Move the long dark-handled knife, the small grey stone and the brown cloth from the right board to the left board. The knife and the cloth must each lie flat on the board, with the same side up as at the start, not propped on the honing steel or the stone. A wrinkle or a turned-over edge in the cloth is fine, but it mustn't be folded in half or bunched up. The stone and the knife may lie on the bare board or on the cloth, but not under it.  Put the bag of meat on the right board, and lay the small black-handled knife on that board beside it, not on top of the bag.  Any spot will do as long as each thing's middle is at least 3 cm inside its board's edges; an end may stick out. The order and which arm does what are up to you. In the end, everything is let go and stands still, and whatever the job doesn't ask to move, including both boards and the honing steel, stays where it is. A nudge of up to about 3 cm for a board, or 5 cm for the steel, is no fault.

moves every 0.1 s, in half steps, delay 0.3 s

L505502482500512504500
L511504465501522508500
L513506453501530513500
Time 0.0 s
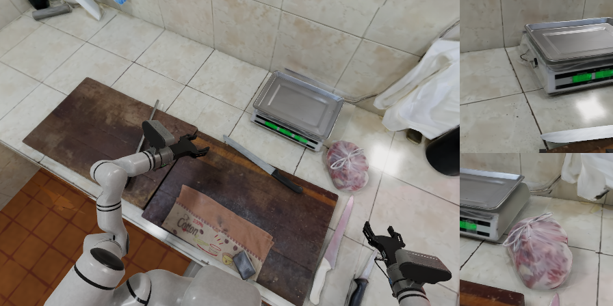C565 R615688277517558580598498480062e570676186 L478688349559558556569499428062e422674263

L515508448502534514500
L514508446503536516500
L514508446502536514500
L515506448502536514500
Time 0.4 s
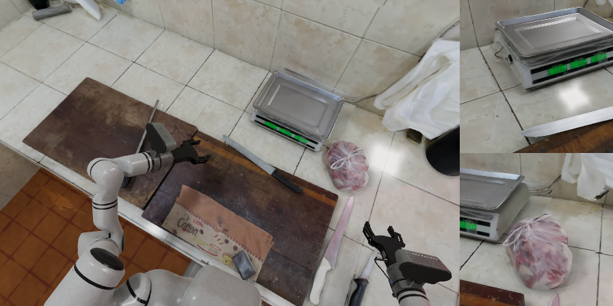C565 R615688277517558580598498480062e570676186 L481689342564561546556504417062e419672264

L515506448502534514500
L516506445502536514500
L516506445502536514500
L516506447502536514500
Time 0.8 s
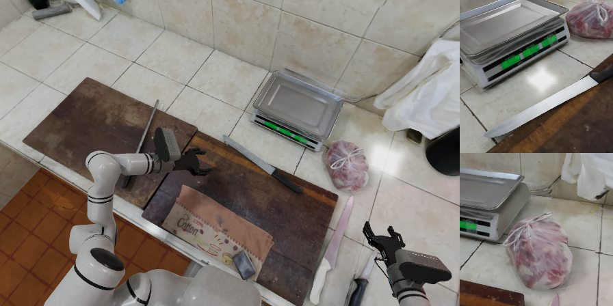C565 R615688277517558580598498480062e570676186 L485690330568567530533510406062e415669268

L516506447504536514500
L516506447504536514500
L516506445503536516500
L516504447503536516500
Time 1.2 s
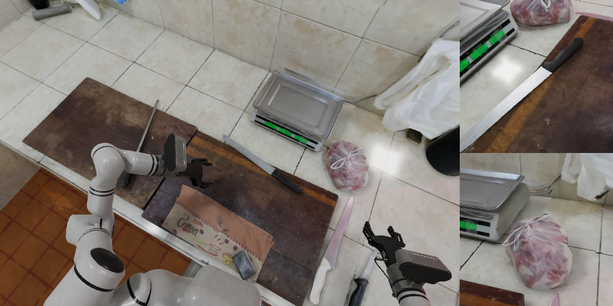C565 R615688277517558580598498480062e570676186 L489692318566574512503514401062e415665274

L516504447504538514500
L516504447504538514500
L515504448502536514500
L516504447504536514500e512468538
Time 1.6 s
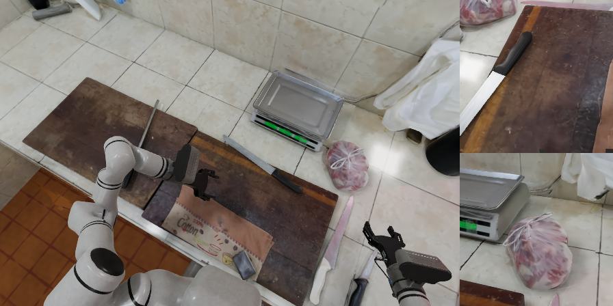C565 R615688277517558580598498480062e570676186 L492693308560580499480514403062e416662280

L516504447504536514500e513464540
L514502452504536514500
L516502452504536514500
L517504449504536514500
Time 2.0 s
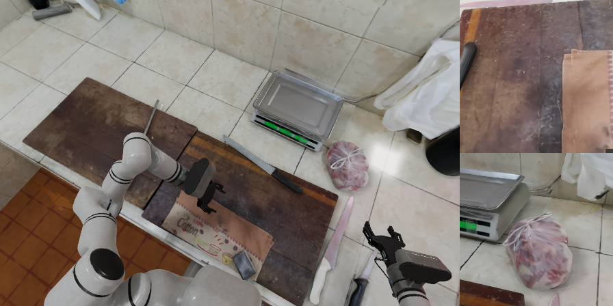C565 R615688277517558580598498480062e570676186 L495695296550586485454512412062e421657287

L518504446503536512500e542466536
L513500468501522508500e518468527
L510498478503518507500
L510502474501520508500
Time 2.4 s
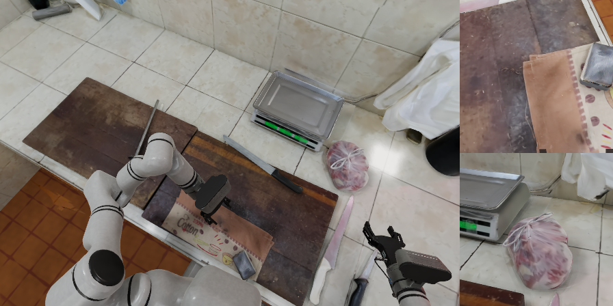C565 R615688277517558580598498480062e570676186 L497696286536590476432508427062e428652294

L512502467501522506500
L508502479500514504500e517478514
L505502482500512504500e513476514
L506500489502510504500
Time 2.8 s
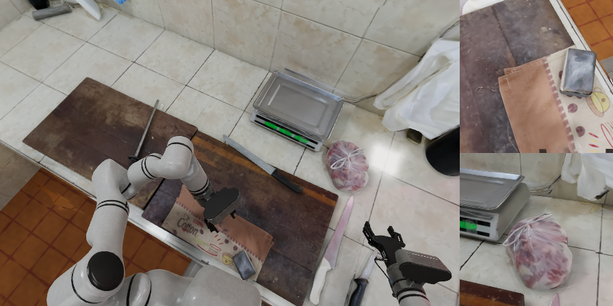C565 R615688277517558580598498480062e570676186 L500696280527592473422504438062e433648298

L507500486502510504500
L504500485502510504500
L504500485502510504500
L504502485500510504500e515484509
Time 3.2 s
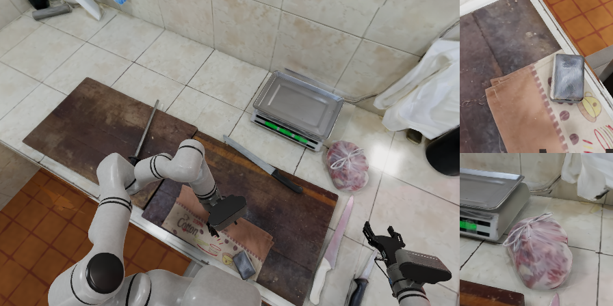C565 R615688277517558580598498480062e570676186 L501697276522593471417502444062e437644301

L503502486499508503500e510482509
L503498497
hold
hold
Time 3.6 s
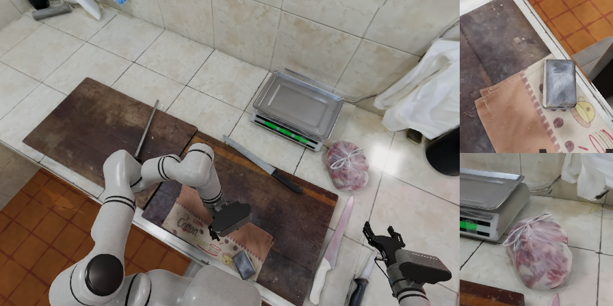C565 R615688277517558580598498480062e570676186 L501697273517594470413500450062e441643302

hold
L514516477
L526530454500504500500
L522522460
L525520461
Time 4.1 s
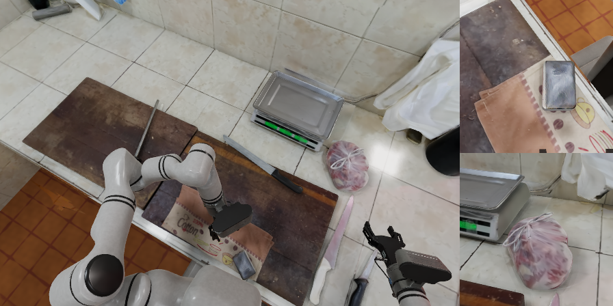C565 R615688277517558580598498480062e570676186 L502698272517594470413500451062e442642302

L530530452500502500500
L531530445
L531530445
L532530447500504500500
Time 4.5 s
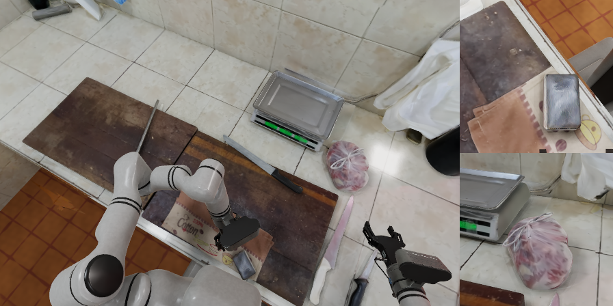C565 R615688277517558580598498480062e570676186 L506703265516594470412500452062e446646300

L529526451
L521516467
L512520482
L507526491
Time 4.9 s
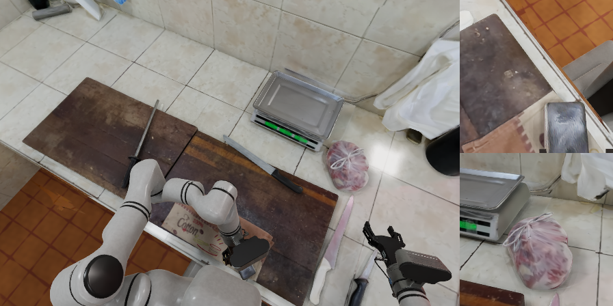C565 R615688277517558580598498480062e570676186 L512709254515594470411499454062e453650297

L505526491
L503520492
L504516494
L503514497
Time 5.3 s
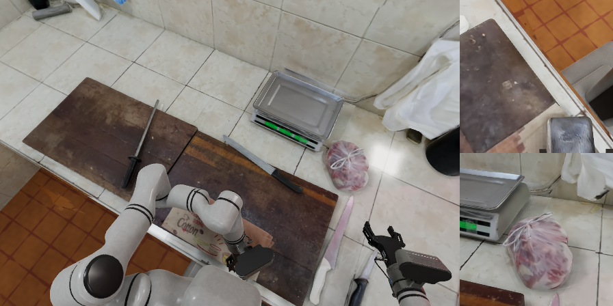C565 R615688277517558580598498480062e570676186 L514714251515594470411500455062e456653294

L503514497
L502514495
L504514494
L503510497
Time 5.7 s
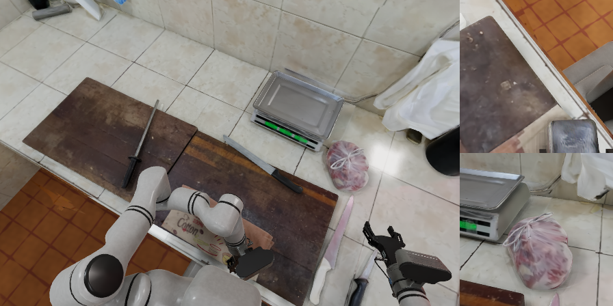C565 R615688277517558580598498480062e570676186 L515717250515594470411500455062e455655293

L502504499
hold
hold
hold
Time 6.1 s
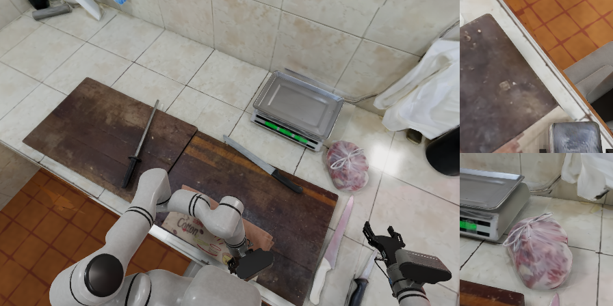C565 R615688277517558580598498480062e570676186 L515719249515594469411499455062e455656293

L500500500500502500463
L500500500500502500463
L500500500500500500474
L500500500500500500476
L500500500500500500476
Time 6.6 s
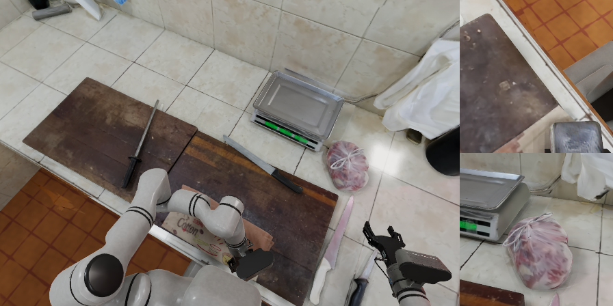C565 R615688277517558580598498480062e570676186 L515719249515594469411500455051e455656293

L500500500500500500476
L498478501
L497458503
L494444516
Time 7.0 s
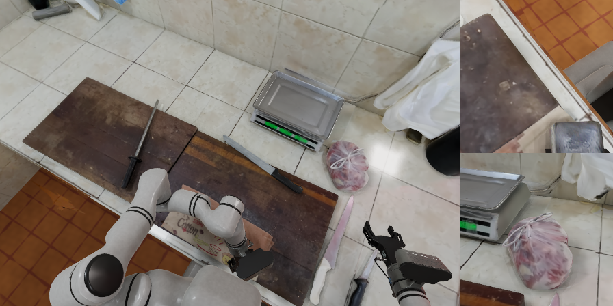C565 R615688277517558580598498480062e570676186 L515719249515594469411500455050e456655293

L486442528
L490466522
L496490511
hold
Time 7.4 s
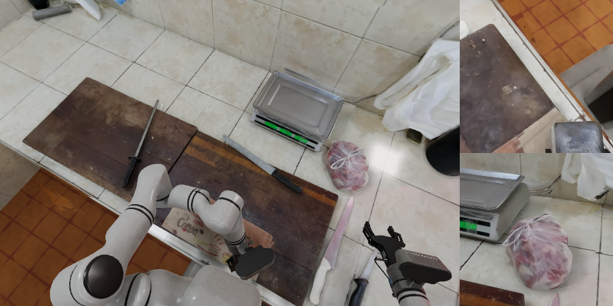C565 R615688277517558580598498480062e570676186 L514711251515594469411499455050e456652295

hold
hold
hold
hold
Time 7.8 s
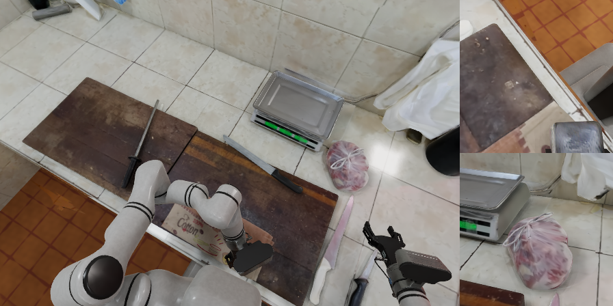C565 R615688277517558580598498480062e570676186 L513708253515594469411500455050e456650296

L489500520500488500490
L479500542500476500490
L470502561500466500490
L466504567500460500490
L477504543502474499490
L477504543502476499490
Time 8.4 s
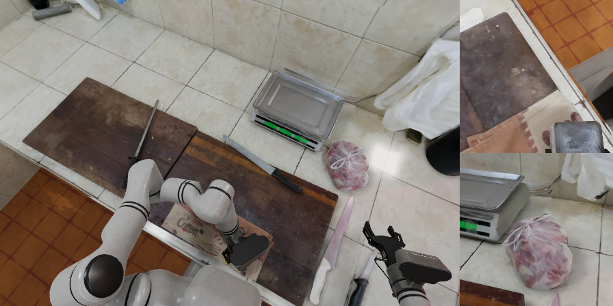C565 R615688277517558580598498480062e570676186 L511708258518594471416500446050e450650297

L473500553500468500490
L465502570500460500490
L463504570500460500490
L463504570500460500490
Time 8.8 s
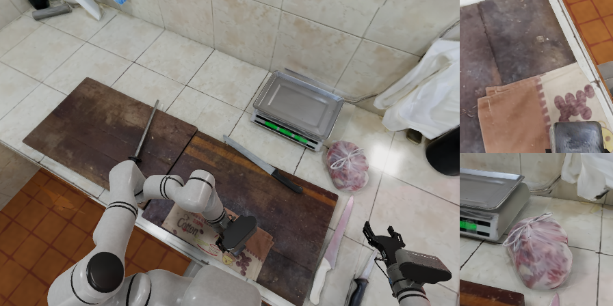C565 R615688277517558580598498480062e570676186 L506708268524594476429500429050e439651297

L464504568500460500490
L464504568500460500490
L462502569501460502490
L463502570501460502490
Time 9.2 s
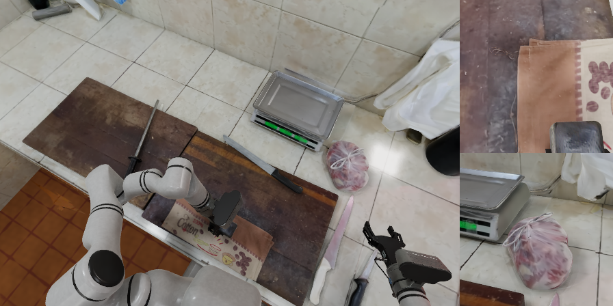C565 R615688277517558580598498480062e570676186 L499708281530594483451500413050e426651294

L464504568500460500490
L477504543500474500490
L476504541500476500490
L474500555500468500490
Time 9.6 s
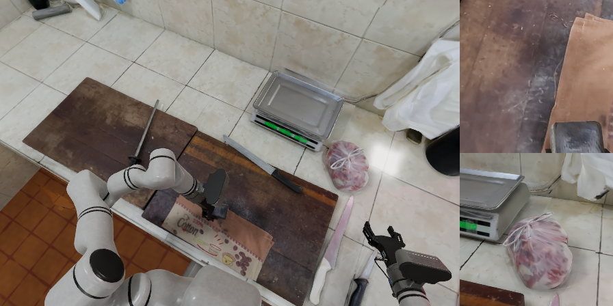C565 R615688277517558580598498480062e570676186 L492708295533594492477500403050e417650291

L463502570500460500490
L462502569500460500490e484506483
L462504569500460500490e487506486
L464504563500460500490
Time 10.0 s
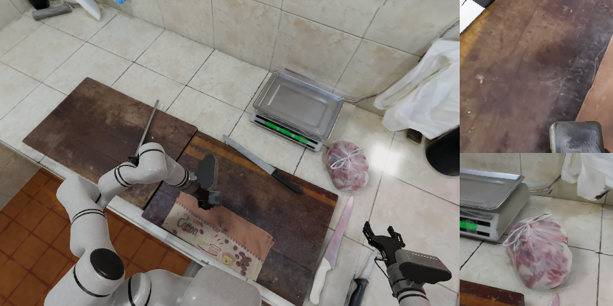C565 R615688277517558580598498480062e570676186 L487709305534594499498500400050e413650288

L465504565500460500490
L462502569500462500490
L477502543500478500490
L477500543501476502490
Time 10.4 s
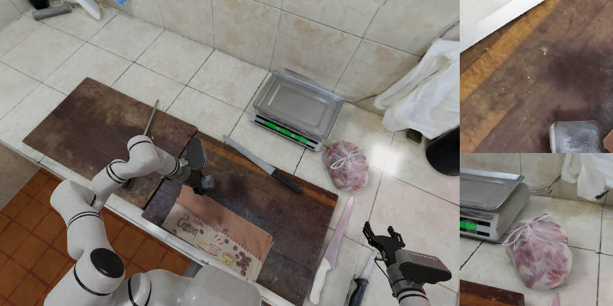C565 R615688277517558580598498480062e570676186 L479709318533594508526499403050e410650286

L472500556500466500490
L464500572502462499490
L465502570502462499490
L466500569503460501490
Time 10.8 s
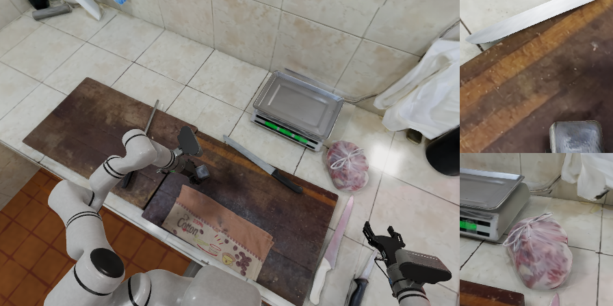C565 R615688277517558580598498480062e570676186 L474709328530594514545499411050e410650286

L466498569503462501490
L466498569502462499490
L465500570500462500490
L465500570500462500490
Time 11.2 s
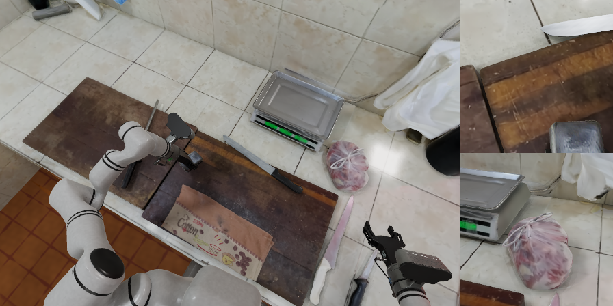C565 R615688277517558580598498480062e570676186 L467710342525594523568500427050e411649288

L467498571502462499490
L465498570503462501490
L466498569503462501490
L469506564502462499490
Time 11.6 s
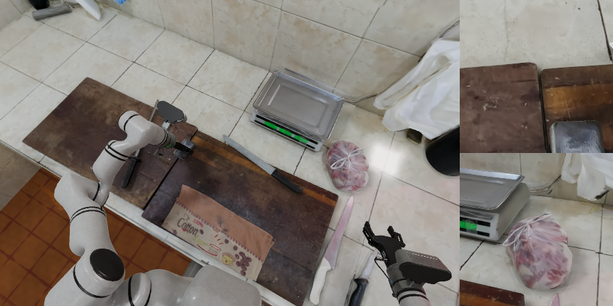C565 R615688277517558580598498480062e570676186 L459710355518594528586499449050e414647291

L475514554500464500490
L486512532500478500490
L495518519500494500490
L493526514
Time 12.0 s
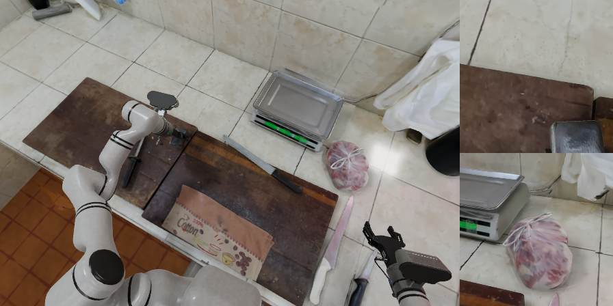C565 R615688277517558580598498480062e570676186 L452711368509594533597500474050e419645295

L492528512
L496520511
L498516510
L497514508
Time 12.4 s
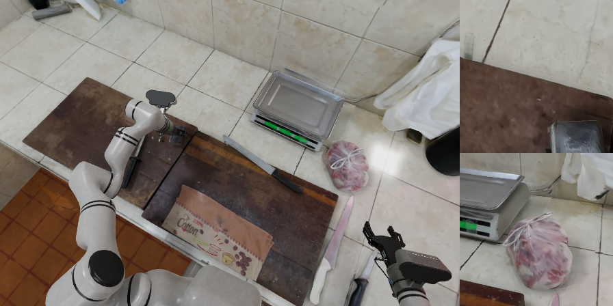C565 R615688277517558580598498480062e570676186 L450715372507594533598499480050e422645297

L497514508
L497514508
L497514508
L498510505
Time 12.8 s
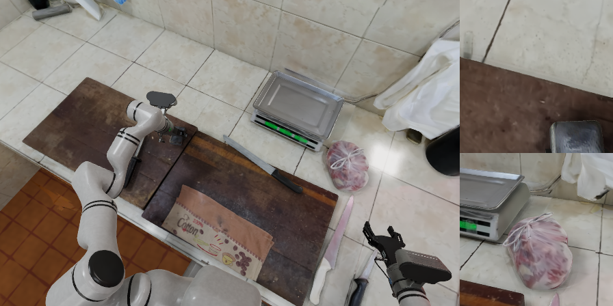C565 R615688277517558580598498480062e570676186 L450718373507594533598499480050e423645297

L499504503
hold
hold
hold
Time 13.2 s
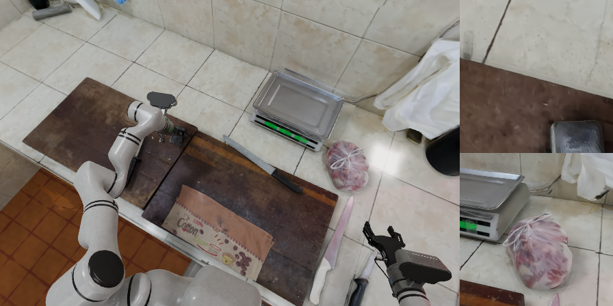C565 R615688277517558580598498480062e570676186 L449720375507594533598499480050e424645297

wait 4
L497502499500498500514
L497502499500498500513
L497502499500500500512
hold
hold
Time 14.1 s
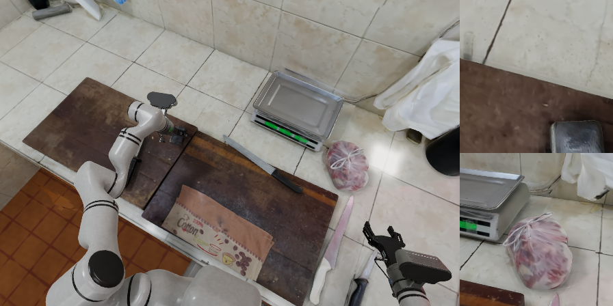C565 R615688277517558580598498480062e570676186 L449720375507594533598500481055e424645297

hold
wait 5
L503468501500500500491
L503436501500500500491
L520422496503508501493
